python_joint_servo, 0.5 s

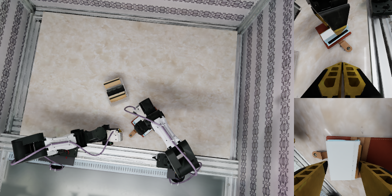R joints 35 87 43 -41 -17 -10, 170 -121 25, -10 27 -96, 71 -65 -26, 67. L joints -66 81 17 24 4 13, 112 0 35, 23 -73 -64, -97 -18 -14, 0. Camera 55 -150 1451, 18 2 -98, 11 -99 0
right.servo_j([0.615, 1.527, 0.758, -0.708, -0.290, -0.169])
right.gripper.move(0.067)
left.servo_j([-1.147, 1.415, 0.298, 0.421, 0.069, 0.229])
left.gripper.move(0.000)

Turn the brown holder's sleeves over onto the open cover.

right.servo_j([0.608, 1.553, 0.786, -0.714, -0.370, -0.187])
right.gripper.move(0.065)
